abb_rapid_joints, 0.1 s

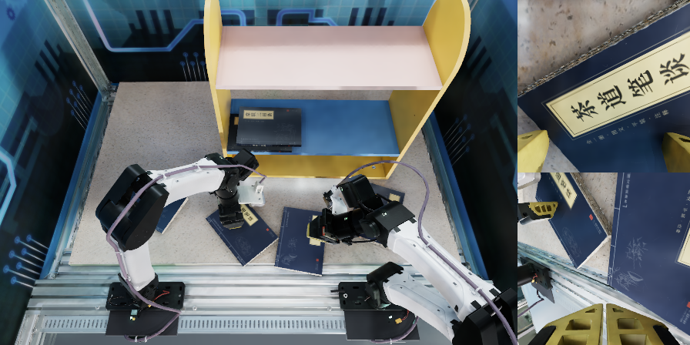R joints 28 51 33 -45 -34 41, 132 -128 112, 6 67 -74, -6 -74 -67, 0. L joints -42 105 66 -47 1 38, 244 87 21, 3 -3 -100, -99 -17 -2, 75. Camera -167 -3 945, 50 1 -86, 0 -100 -1
T_ROB_R: MoveAbsJ [27.9,51.2,32.9,-45.2,-34.2,41.1], vmax, fine, tool0;
T_ROB_R: g_MoveTo 0.0;
T_ROB_L: MoveAbsJ [-41.6,104.9,65.5,-47.4,0.6,37.9], vmax, fine, tool0;
T_ROB_L: g_MoveTo 74.9;

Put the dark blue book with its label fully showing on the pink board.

T_ROB_L: MoveAbsJ [-42.9,109.1,69.1,-48.3,0.4,45.3], vmax, fine, tool0;
T_ROB_L: g_MoveTo 75.3;
